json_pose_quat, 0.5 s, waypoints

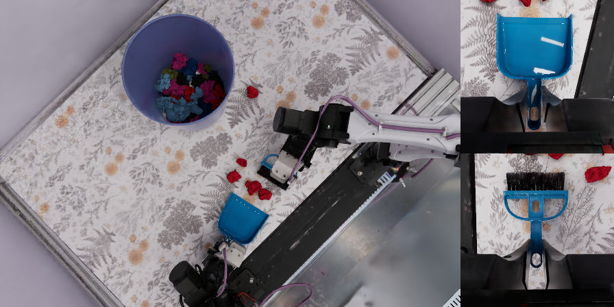R 187 -117 70, -13 44 -89, 97 24 -2, 18. L 126 195 28, 19 -74 -65, -97 -24 0, 21. Camera 271 37 970, 3 -3 -100, -70 -72 0
{"right": {"position": [0.187, -0.117, 0.070], "rotation": [0.194, -0.601, -0.763, -0.139], "gripper": 0.018}, "left": {"position": [0.126, 0.195, 0.028], "rotation": [0.258, 0.715, -0.558, 0.332], "gripper": 0.021}}

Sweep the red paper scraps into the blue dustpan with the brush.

{"right": {"position": [0.198, -0.104, 0.073], "rotation": [0.183, -0.603, -0.763, -0.146], "gripper": 0.000}, "left": {"position": [0.128, 0.196, 0.028], "rotation": [0.254, 0.721, -0.554, 0.331], "gripper": 0.000}}
